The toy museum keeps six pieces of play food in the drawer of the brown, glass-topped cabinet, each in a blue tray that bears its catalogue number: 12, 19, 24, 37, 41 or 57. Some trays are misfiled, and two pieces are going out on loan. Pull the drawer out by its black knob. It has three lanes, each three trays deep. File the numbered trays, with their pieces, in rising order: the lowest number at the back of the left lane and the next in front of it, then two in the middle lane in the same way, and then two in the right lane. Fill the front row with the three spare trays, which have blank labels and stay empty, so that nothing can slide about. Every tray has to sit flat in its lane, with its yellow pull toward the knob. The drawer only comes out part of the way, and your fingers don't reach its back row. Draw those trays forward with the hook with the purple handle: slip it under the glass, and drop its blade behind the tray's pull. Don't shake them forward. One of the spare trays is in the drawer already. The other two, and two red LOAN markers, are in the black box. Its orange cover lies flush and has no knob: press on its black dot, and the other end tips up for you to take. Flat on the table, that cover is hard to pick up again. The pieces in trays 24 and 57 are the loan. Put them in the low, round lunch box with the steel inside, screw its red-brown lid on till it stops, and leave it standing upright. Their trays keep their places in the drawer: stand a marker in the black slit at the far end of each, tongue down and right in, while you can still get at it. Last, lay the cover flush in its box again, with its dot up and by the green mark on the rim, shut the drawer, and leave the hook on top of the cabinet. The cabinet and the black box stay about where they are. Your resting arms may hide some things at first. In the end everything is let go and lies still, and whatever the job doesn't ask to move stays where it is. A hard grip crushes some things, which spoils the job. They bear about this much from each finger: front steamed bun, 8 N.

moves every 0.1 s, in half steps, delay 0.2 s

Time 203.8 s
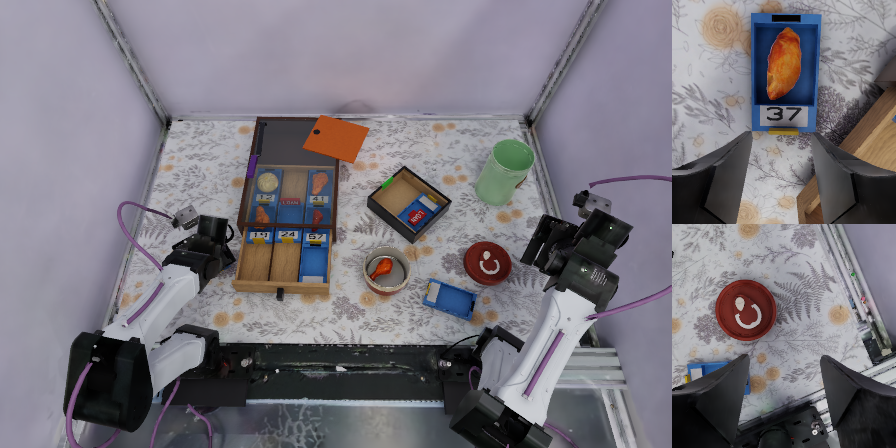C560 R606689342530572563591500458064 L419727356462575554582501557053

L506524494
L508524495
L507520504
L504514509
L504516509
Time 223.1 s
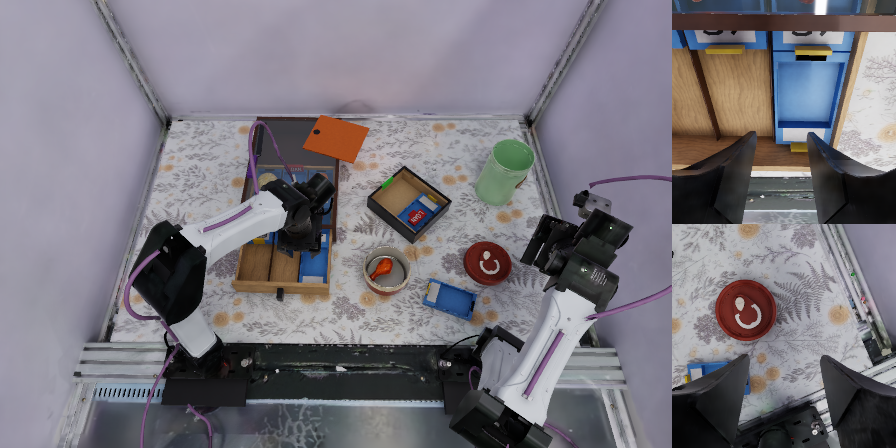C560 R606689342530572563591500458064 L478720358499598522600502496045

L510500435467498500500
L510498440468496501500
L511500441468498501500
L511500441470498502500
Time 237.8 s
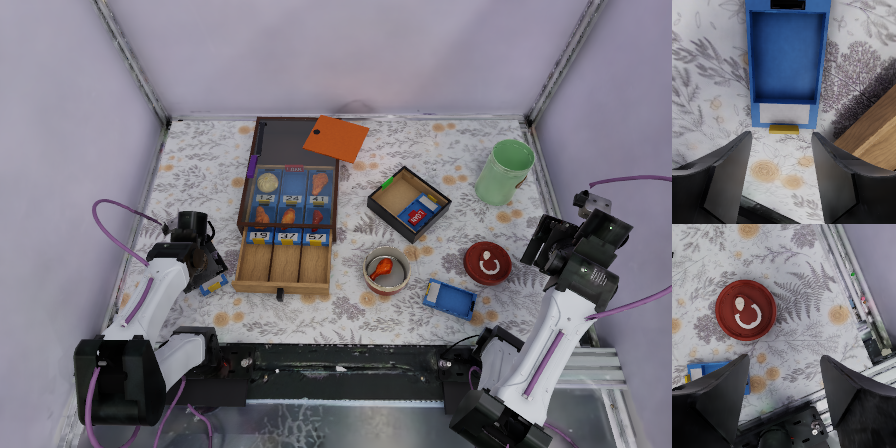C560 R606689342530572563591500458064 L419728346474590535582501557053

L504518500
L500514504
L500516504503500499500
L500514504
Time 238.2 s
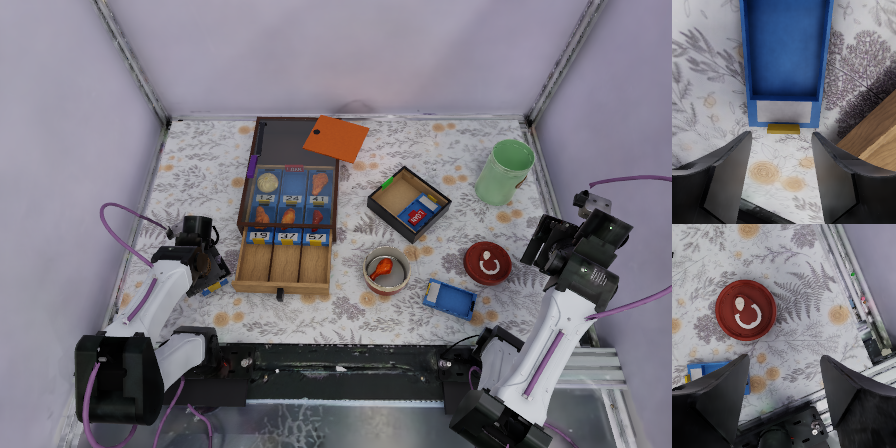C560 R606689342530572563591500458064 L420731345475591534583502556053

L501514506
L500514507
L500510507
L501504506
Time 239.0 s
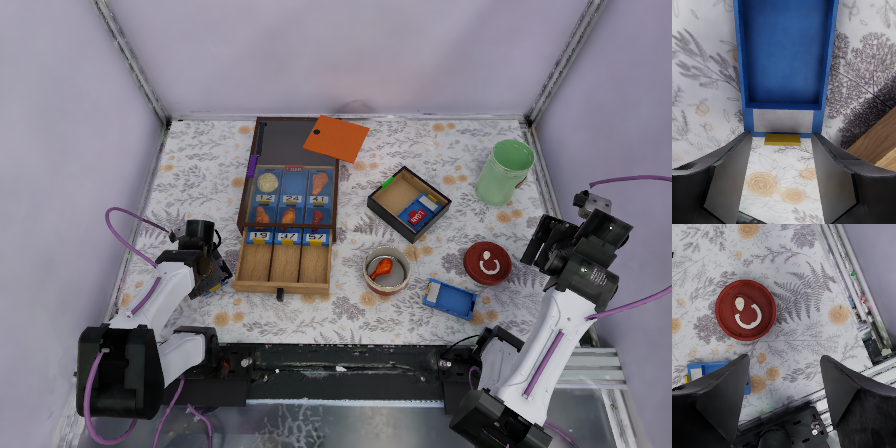C560 R606689342530572563591500458064 L420735345475590534583502556053

hold
L500500500500502500460
L500500500500500500460
L500500500500500500460
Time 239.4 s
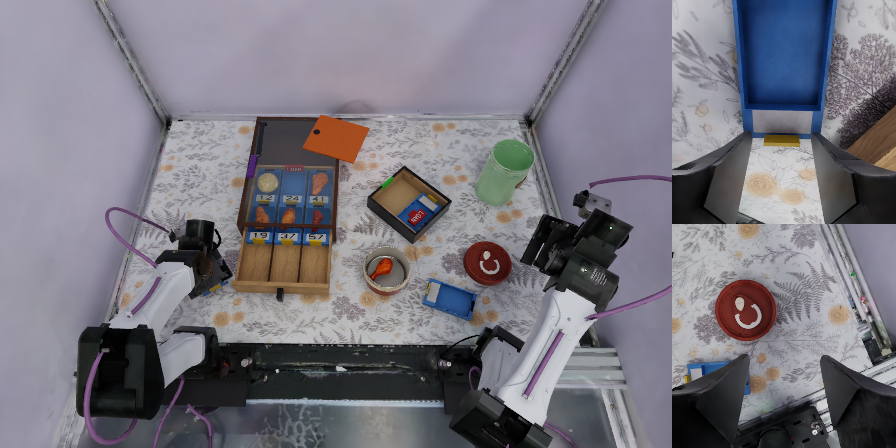C560 R606689342530572563591500458064 L420735345475590535583501556048

L500500500500500500472
L500500500500500500472
L500500500500500500472
hold
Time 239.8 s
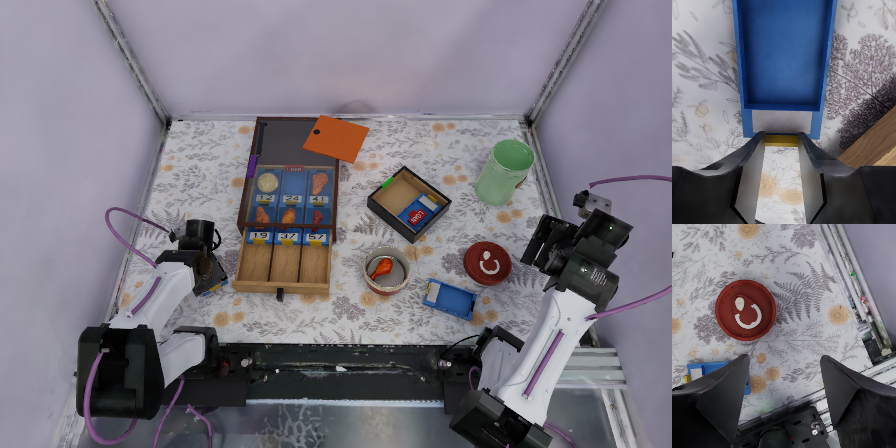C560 R606689342530572563591500458064 L420735346475590535583501556029

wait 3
L500482500
L500464500
L504426500501502498490
L508390503
L527366505502512494490
L548364495496520488490
L574384480486532482490
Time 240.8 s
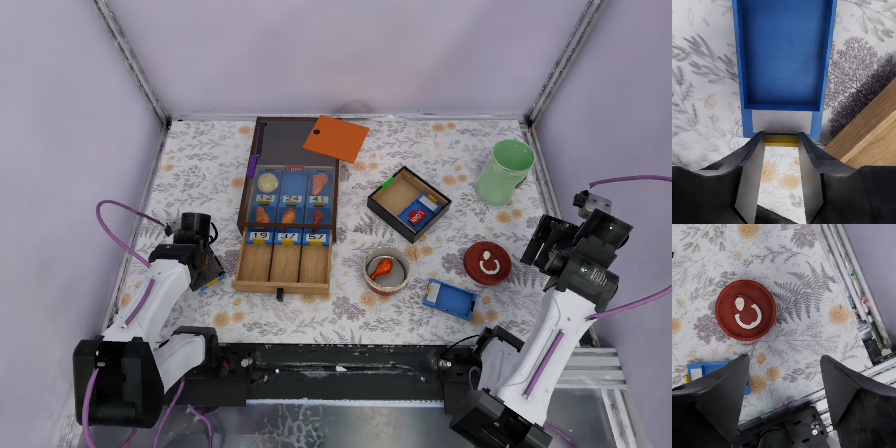C560 R606689342530572563591500458064 L420725347475589537583499556029

L591400475481538478490
L600434473477542476490
L603460472476542475490
L575478474480530480490
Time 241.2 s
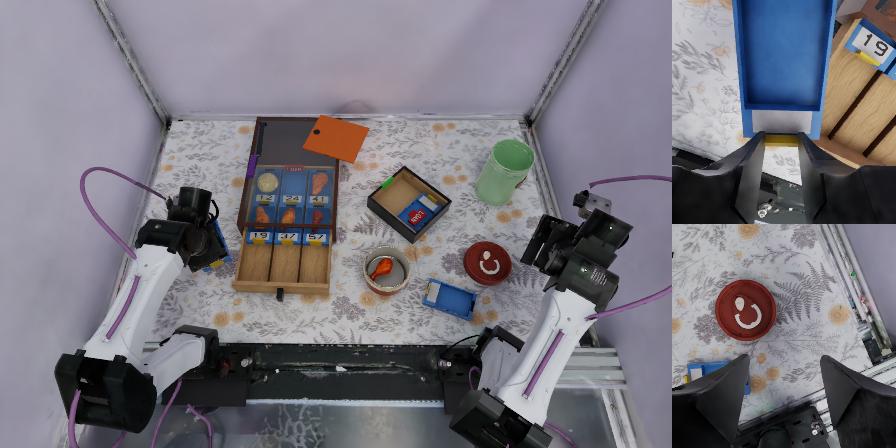C560 R606689342530572563591500458064 L430707350487590541590493543029

L577484480483530478490
L584484487486534477490
L574484492489530479490
L583482496489534476490
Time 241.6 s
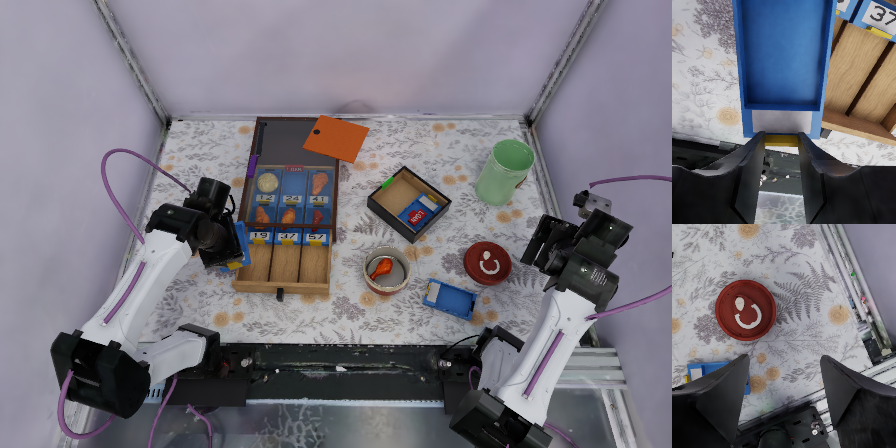C560 R606689342530572563591500458064 L441705347500594533595489529029

L583482500489532476490
L577480501492532479490
L573490501488528481490
L562496503489524484490
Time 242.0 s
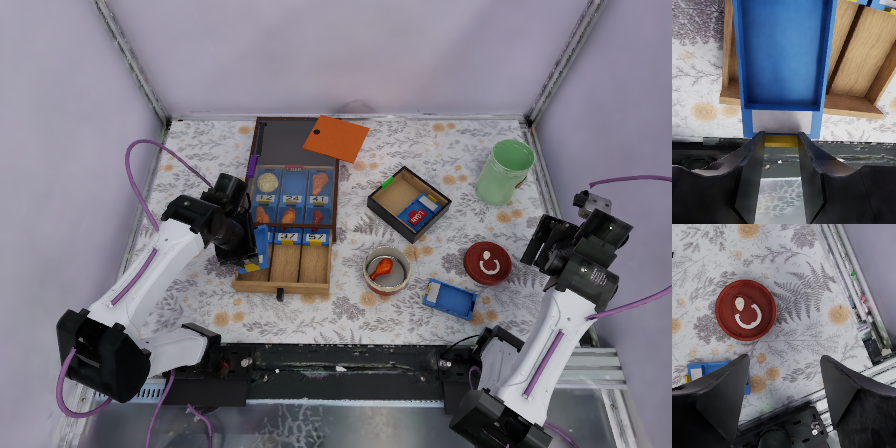C560 R606689342530572563591500458064 L452705347512596525597484516029

L558498506488522485490
L552498507490520486490
L541490507496516488490
L532490506496512491490
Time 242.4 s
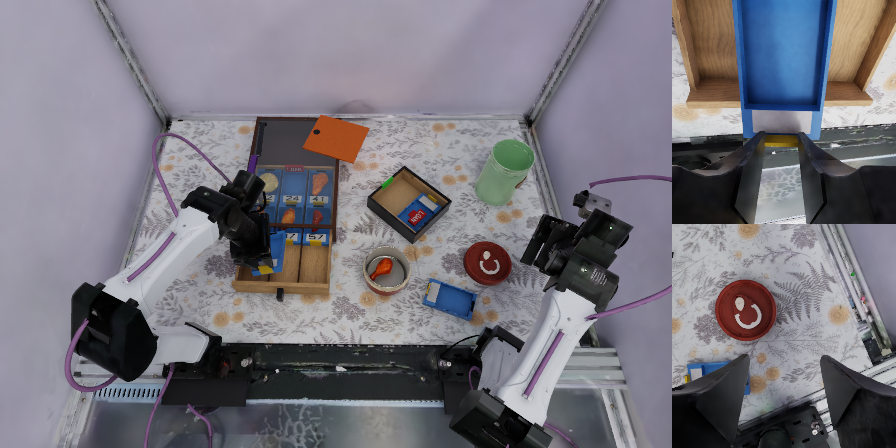C560 R606689342530572563591500458064 L458708346517597515598481509029

L525492506495510492490
L522496507494508494490
L520500506493506496490
L518500505493506496490
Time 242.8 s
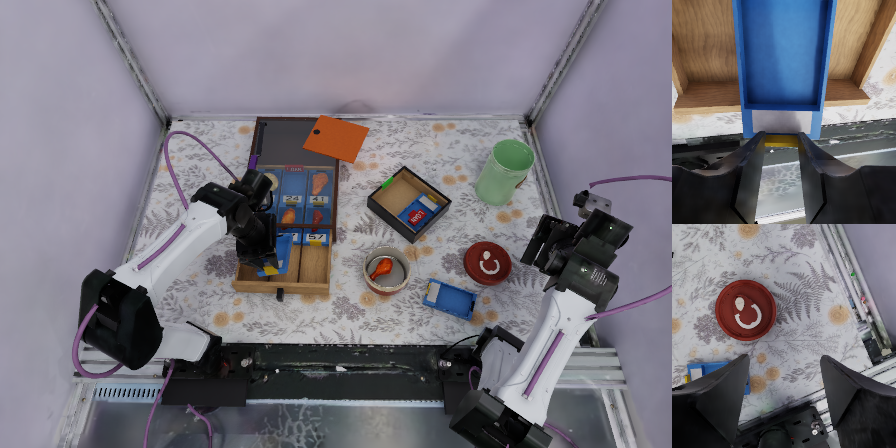C560 R606689342530572563591500458064 L461710346518598511598481506029

L520498506494506494490
L520492506497506493490
L520486506500506493490
L518482505501506491490
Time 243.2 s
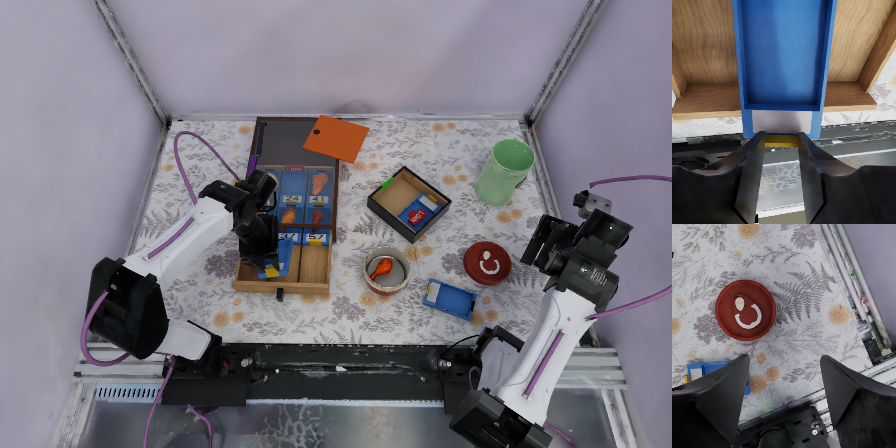C560 R606689342530572563591500458064 L461713346516598506598483507029

L518482505501506491490
L518482505501506491490
L518482505501506491490
L515484502502504494490
L508492498
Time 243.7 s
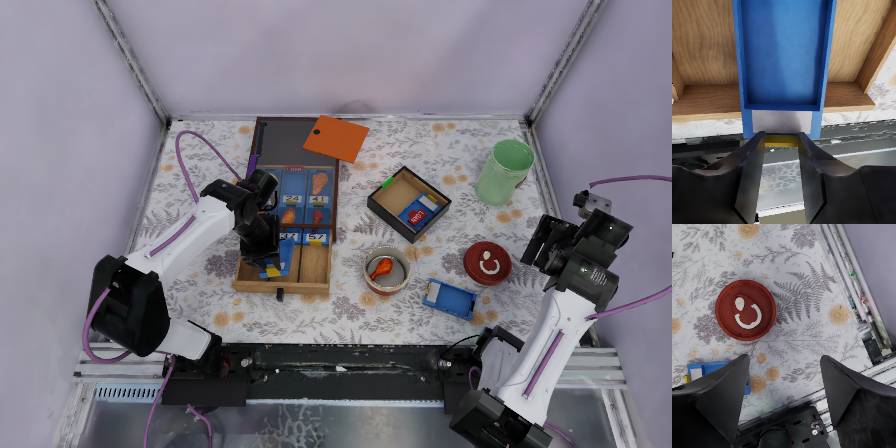C560 R606689342530572563591500458064 L462712347517598506598482506029

L503498495
L499500494
L498500496
L498500496
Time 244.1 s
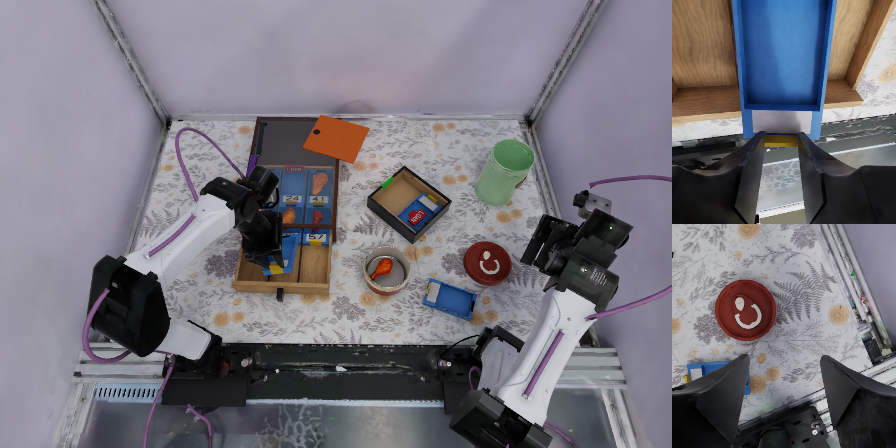C560 R606689342530572563591500458064 L464711348520598507598480504029

L498500496
L498500496
hold
hold
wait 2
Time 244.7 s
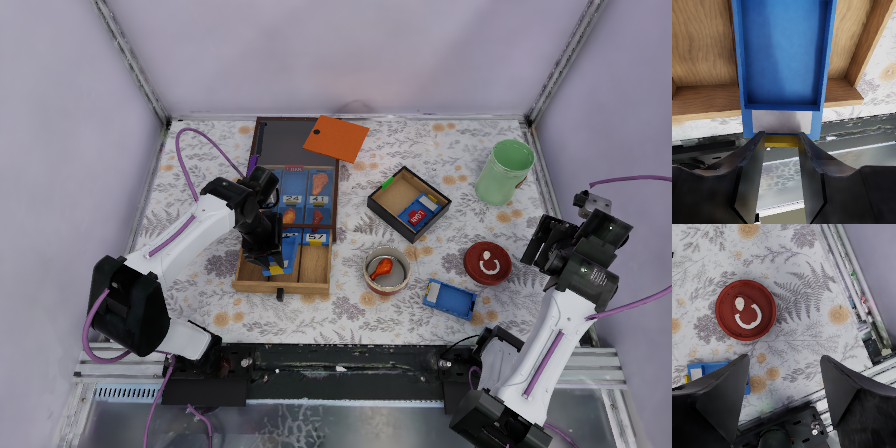C560 R606689342530572563591500458064 L463711347520598506598480504029

hold
L499506502497500501506
L499512502495500504500
L499516502492500505500
L499520502492500505500
L499518502492500505500
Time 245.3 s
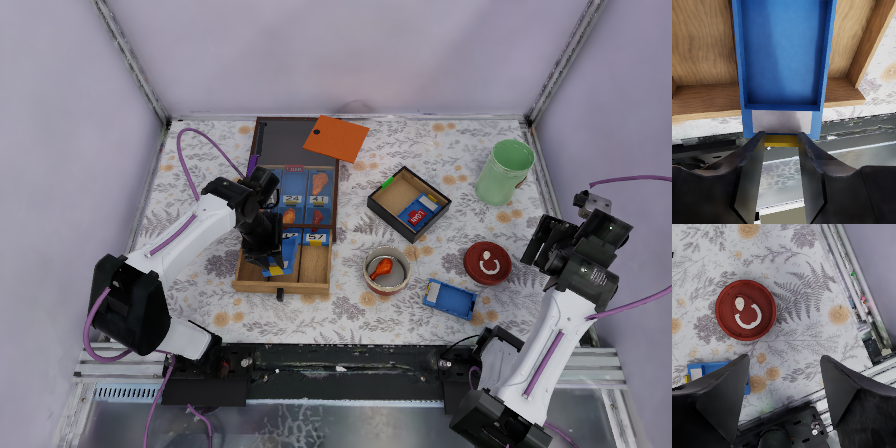C560 R606689342530572563591500458064 L463712347519598505598481505030

L501518503493500503500
L501514503495500504500
L501516503495500504500
L501516503495500504500
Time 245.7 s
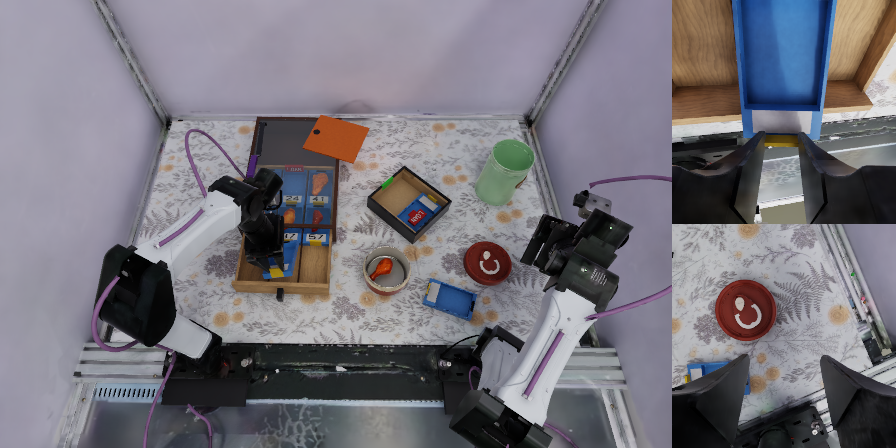C560 R606689342530572563591500458064 L463714347517599501598483506030

L501518503493500503500
L501514506
L501508506
L498502511
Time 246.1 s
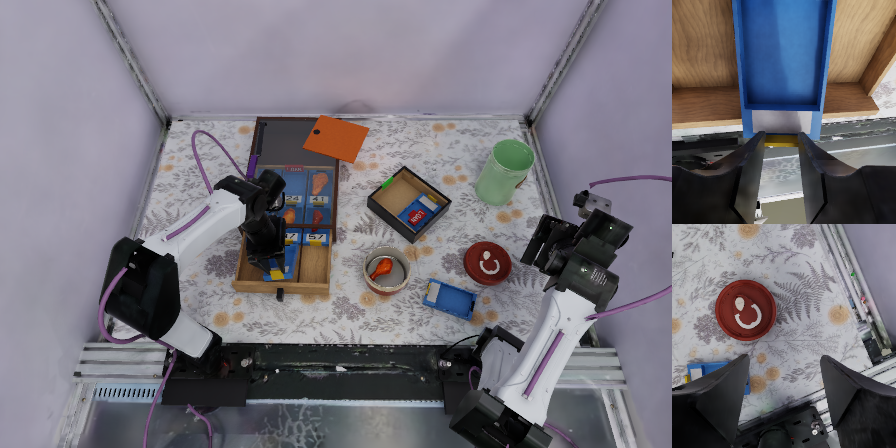C560 R606689342530572563591500458064 L463717346515599497599485506030

L495500516
L495500516
L492500516
L488502519
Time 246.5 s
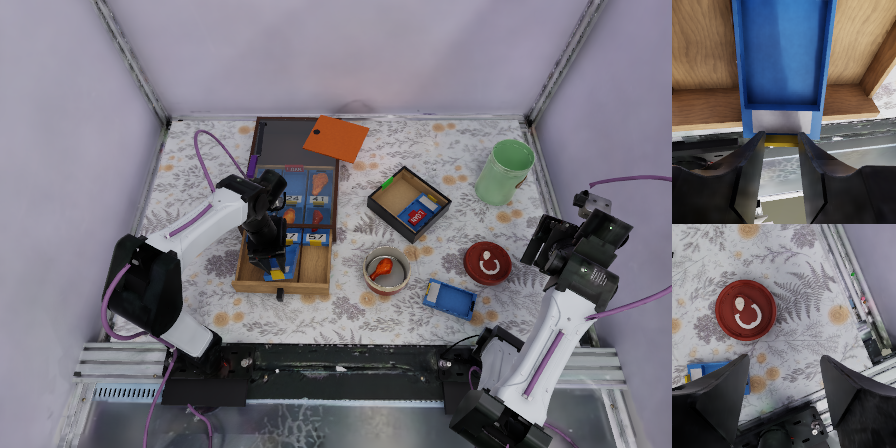C560 R606689342530572563591500458064 L464717347515599496599485505030

L488502519
L488502519
L487502518
L487502518
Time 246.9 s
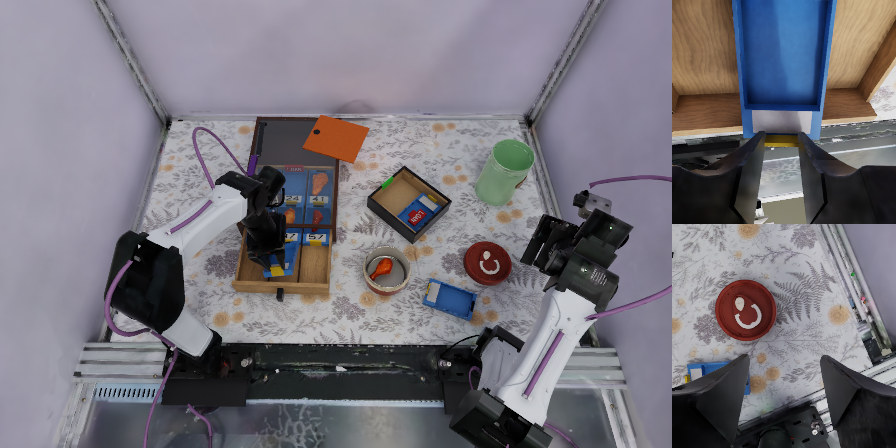C560 R606689342530572563591500458064 L463717349515599496599485505030

L488502516
L489502514
L490502515
L489504514
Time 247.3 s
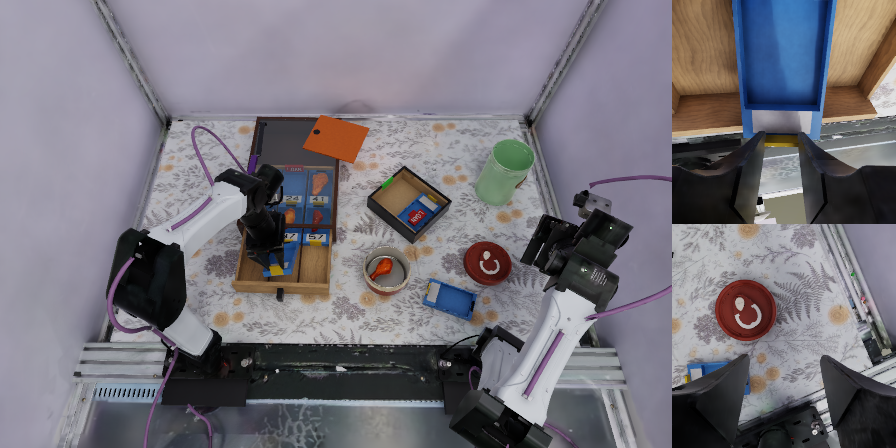C560 R606689342530572563591500458064 L463717349516598495599484504030

L491508511504500505500
L493512507506502506500
L495514504506502506500
L496520502506504509500
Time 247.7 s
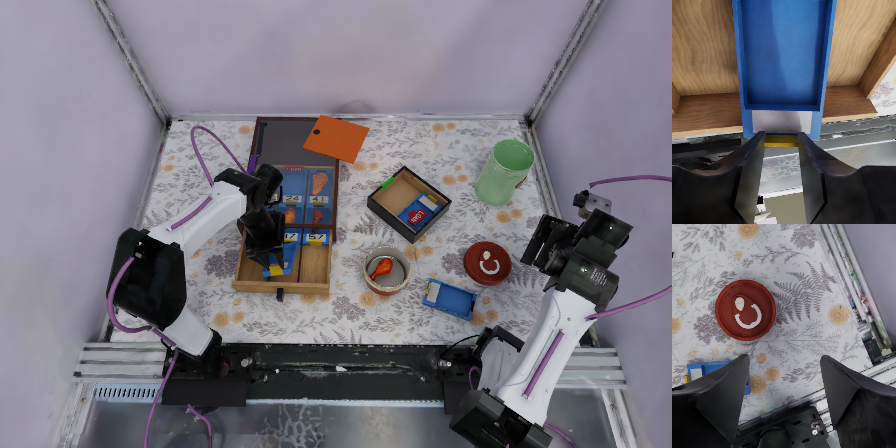C560 R606689342530572563591500458064 L463717349517598494599483504030

L497524498506506509500
L497528498507506511500
L499532494505506510500
L498532492505506510500
L499532490504506509500
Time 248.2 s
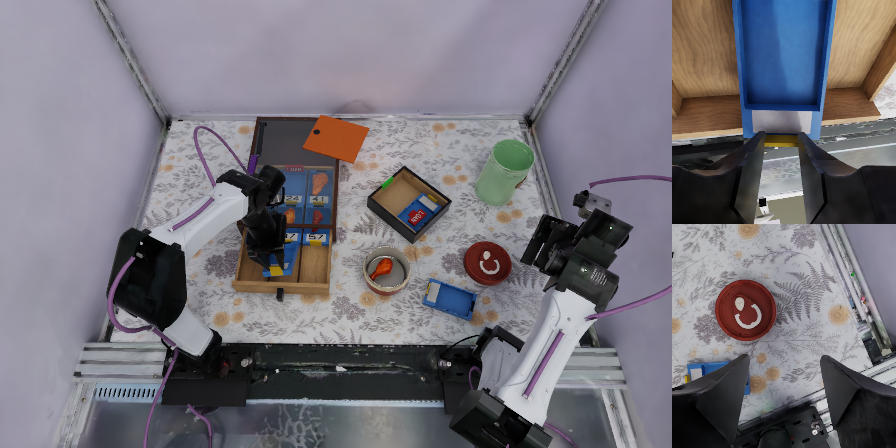C560 R606689342530572563591500458064 L463717349515599495599486502030

L500536488504506509500
L500534488503504511500
L500534488501502513500
L500534488500500514500
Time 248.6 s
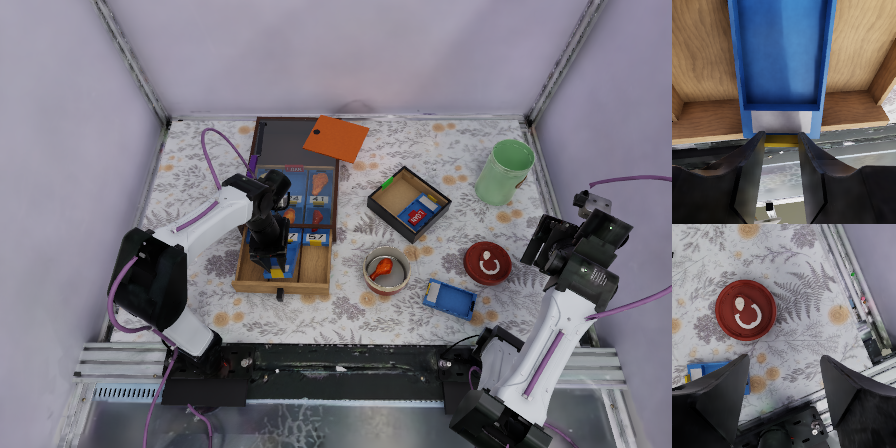C560 R606689342530572563591500458064 L463720348511599497599489498030

L500538488501500517500
L500538488501498517500
L499534490500498514500
L497528493499496509500
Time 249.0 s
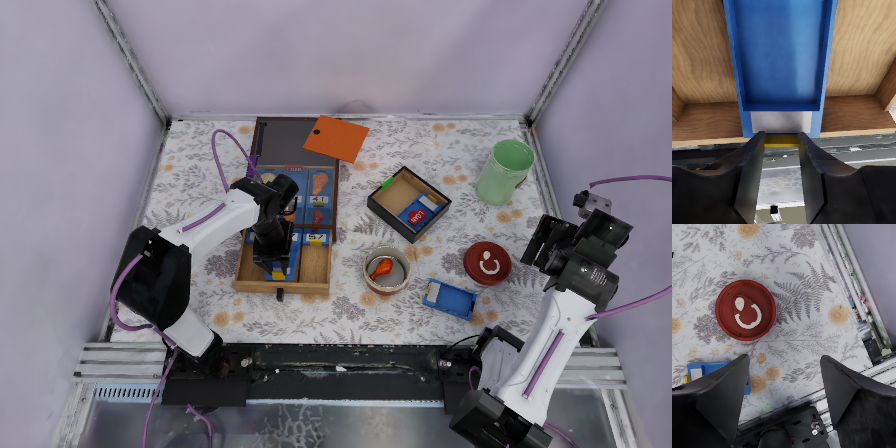C560 R606689342530572563591500458064 L464721347506600498600494496030

L496524495498496506500
L496522495
L496520495
L496520495
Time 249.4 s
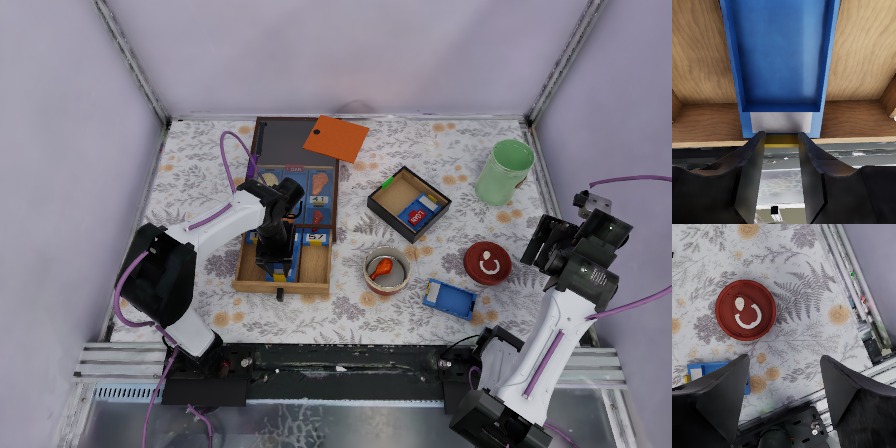C560 R606689342530572563591500458064 L464723347503600497600497496030

L495518497
L495514497
L496506500
L494502501
